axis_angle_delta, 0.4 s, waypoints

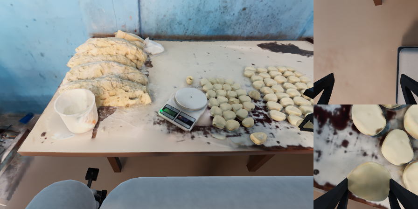R 396 -492 57, 31 11 -95, 35 -94 1, 50. L 238 339 -227, 32 22 -92, -2 -97 -24, 89. Base. Camera 62 60 515, 70 -1 -72, -1 -100 0

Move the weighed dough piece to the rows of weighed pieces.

right position: -0.3 -0.6 -0.4; rotation: -0.16 0.88 -0.46 0.1; gripper: 4.8
left position: 0.0 0.0 0.0
base: 0.0 0.0 0.0
